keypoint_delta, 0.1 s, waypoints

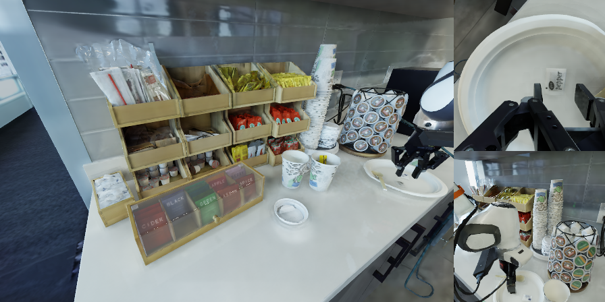R 604 370 505, 1 100 -1, -95 1 31, 42. Camera 418, -1 47 88, 100 2 0

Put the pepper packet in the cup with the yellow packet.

R504501505494500503503499500
